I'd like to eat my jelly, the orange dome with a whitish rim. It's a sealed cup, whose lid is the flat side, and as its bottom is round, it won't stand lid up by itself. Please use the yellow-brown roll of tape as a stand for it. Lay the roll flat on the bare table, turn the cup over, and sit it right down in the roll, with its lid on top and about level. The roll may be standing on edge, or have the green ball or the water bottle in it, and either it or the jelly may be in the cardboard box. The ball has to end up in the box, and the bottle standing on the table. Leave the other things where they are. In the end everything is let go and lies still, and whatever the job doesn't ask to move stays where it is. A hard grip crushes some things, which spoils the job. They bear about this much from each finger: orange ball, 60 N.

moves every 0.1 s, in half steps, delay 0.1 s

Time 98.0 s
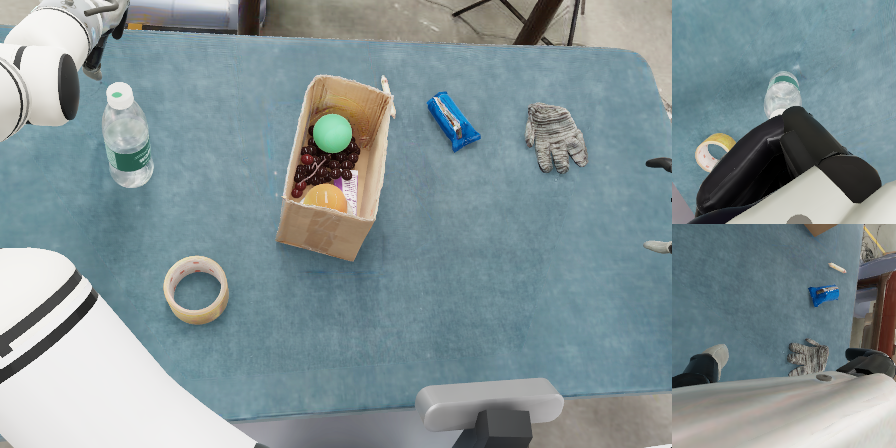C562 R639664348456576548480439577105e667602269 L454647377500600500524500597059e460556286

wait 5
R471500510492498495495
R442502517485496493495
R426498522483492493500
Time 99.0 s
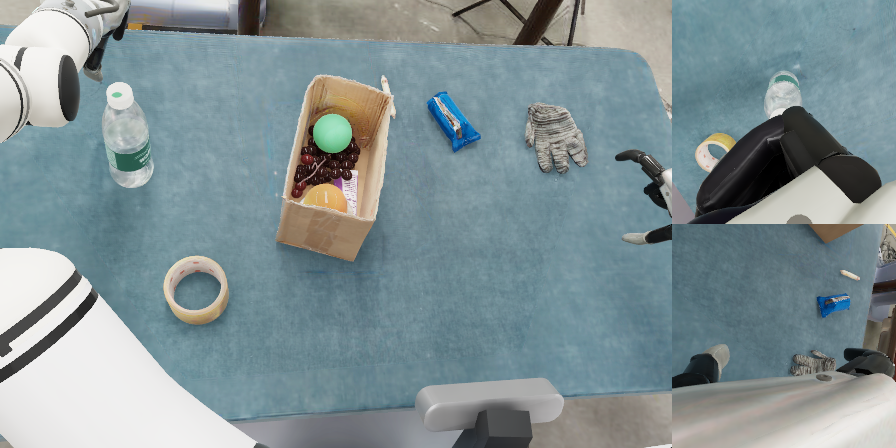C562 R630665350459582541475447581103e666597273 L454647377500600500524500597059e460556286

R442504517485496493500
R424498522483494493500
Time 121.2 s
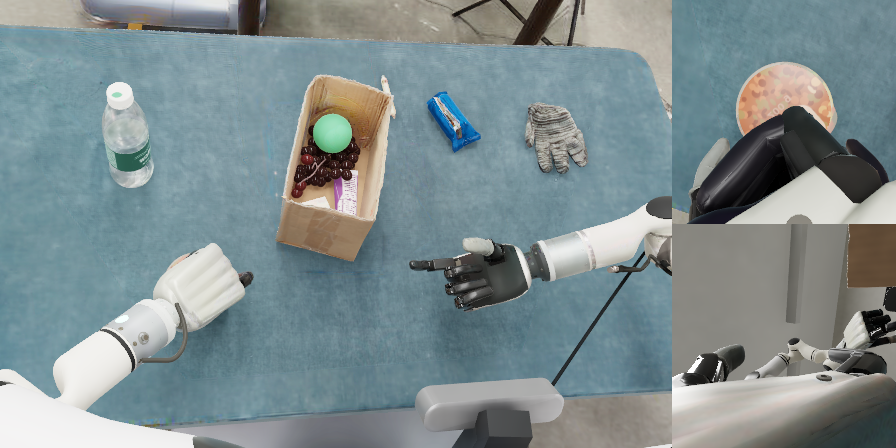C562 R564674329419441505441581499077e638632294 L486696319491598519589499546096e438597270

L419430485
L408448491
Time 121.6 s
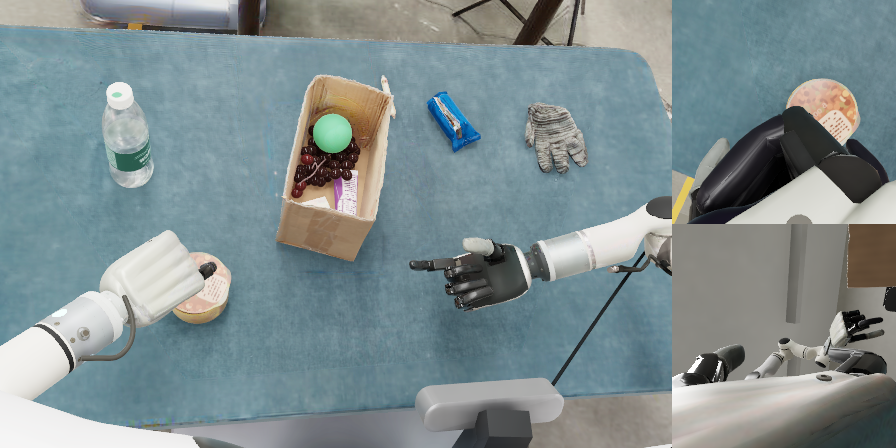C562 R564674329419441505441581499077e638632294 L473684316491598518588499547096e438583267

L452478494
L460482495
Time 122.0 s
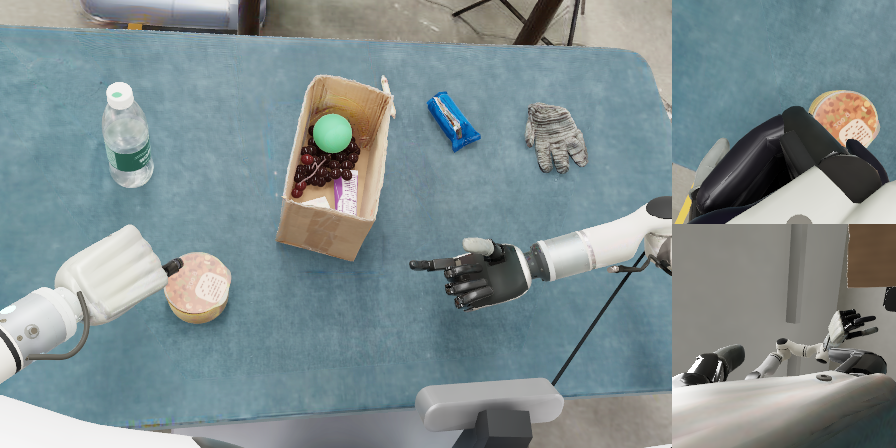C562 R564674329419441505441581499078e638632294 L464680315491598519588499547096e438579265

L472488496
L476490496
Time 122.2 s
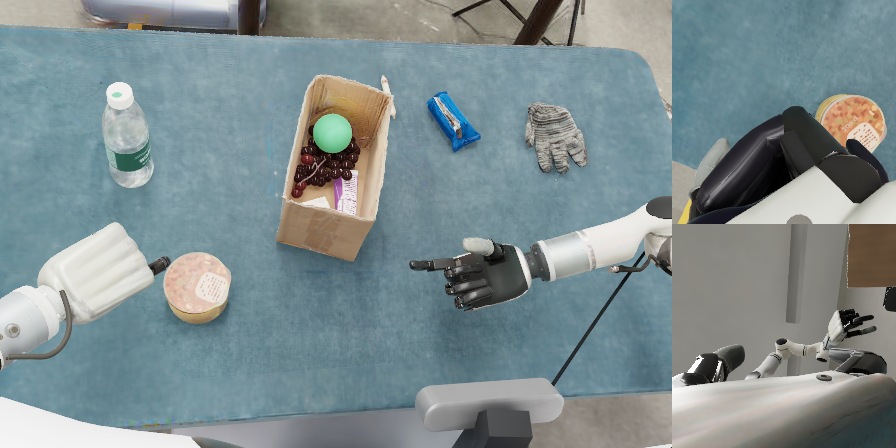C562 R564674329419441505441581499078e638632294 L460678315491598519588499547096e438578265

L480492496
L484494497
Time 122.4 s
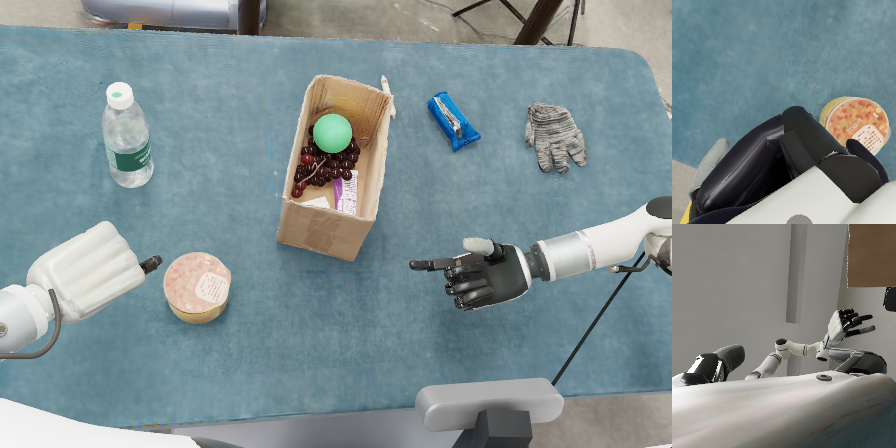C562 R564674329419441505441581499078e638632294 L458677315491598519588500547096e438578265

L486494497
L484494497
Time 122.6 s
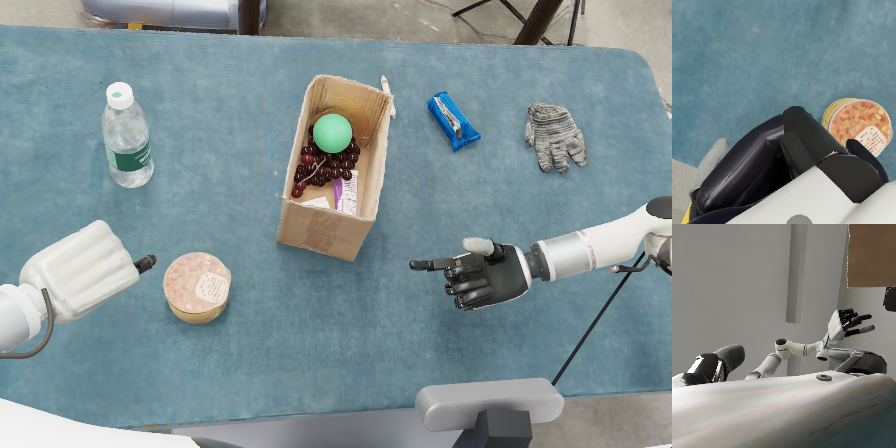C562 R564674329419441505441581499078e638632294 L457676314491598519588499547096e438578264

L484494497
L488496497
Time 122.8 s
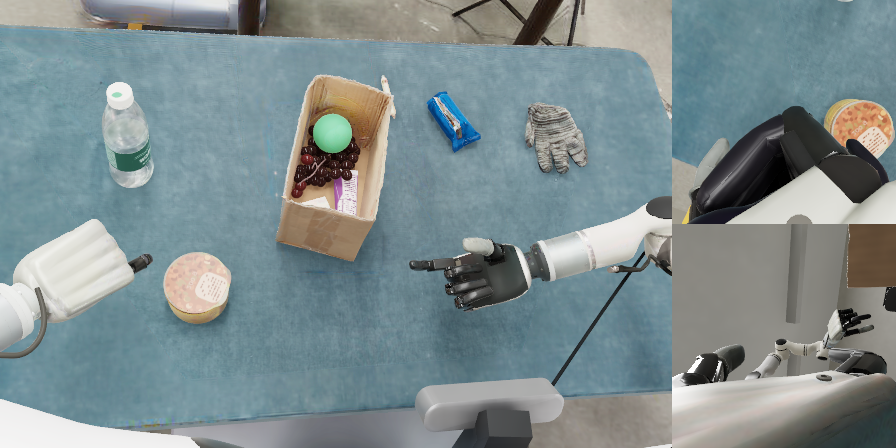C562 R564674329419441505441581499078e638632294 L455676314491598519588499547096e438577264

L494498498
hold
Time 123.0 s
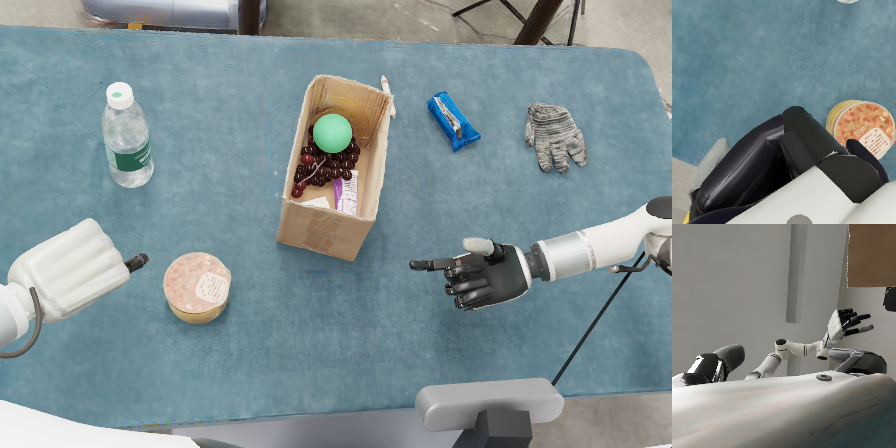C562 R564674329419441505441581499078e638632294 L455675314490598519588500547096e438577264

hold
hold
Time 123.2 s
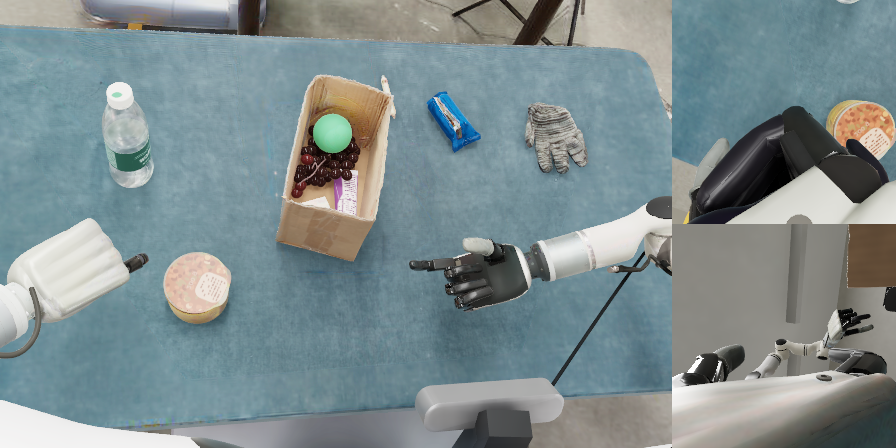C562 R564674329419441505441581499078e638632294 L455675314490598519588500547096e438577264

hold
hold
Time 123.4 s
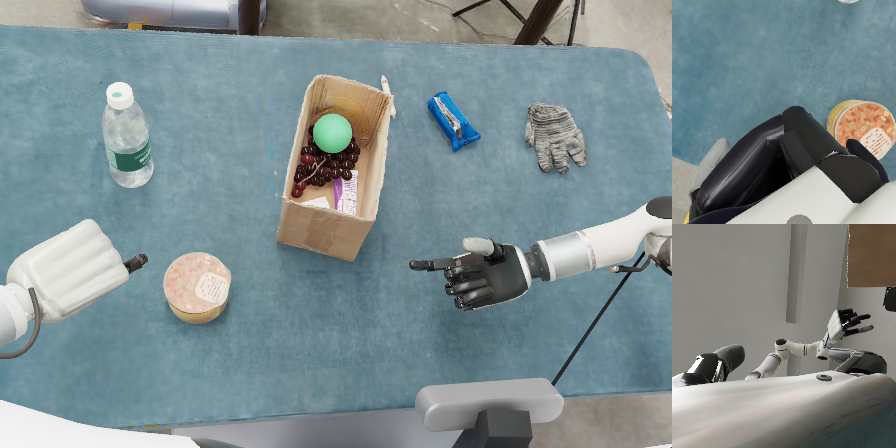C562 R564674329419441505441581499078e638632294 L454675314490598519588500547096e438577264

hold
hold
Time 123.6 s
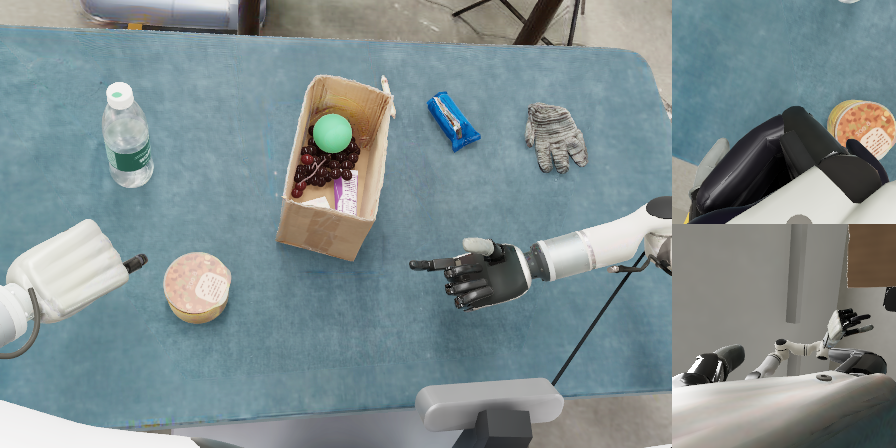C562 R564674329419441505441581499078e638632294 L454675314490598519588500547096e438577264

hold
hold
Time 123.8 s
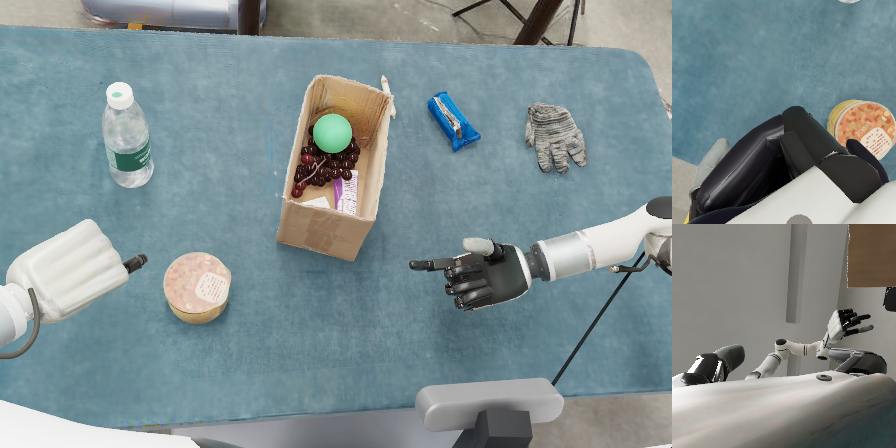C562 R564674329419441505441581499078e638632294 L454675314490598519588500547096e438577264

hold
hold
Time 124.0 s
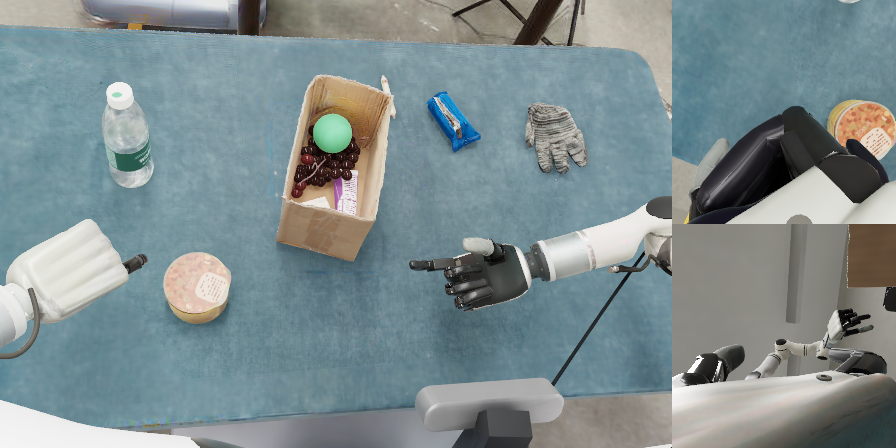C562 R564674329419441505441581499078e638632294 L454675314490598519588500547096e438577264

hold
hold
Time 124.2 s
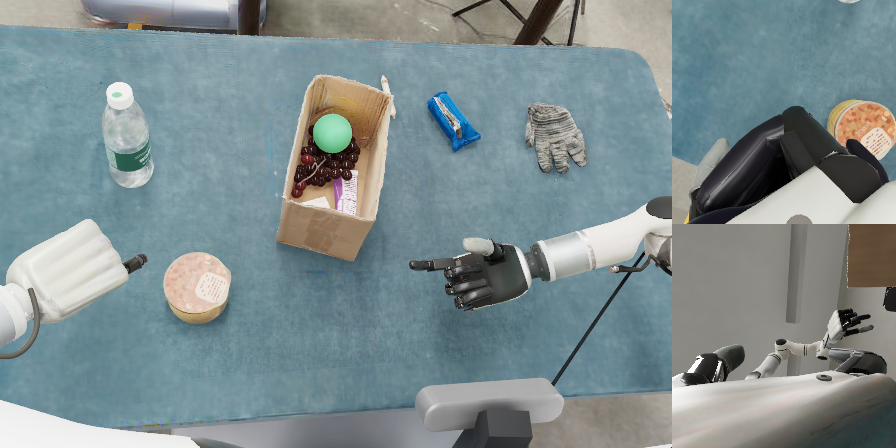C562 R564674329419441505441581499078e638632294 L454675314490598519588500547096e438577264

done
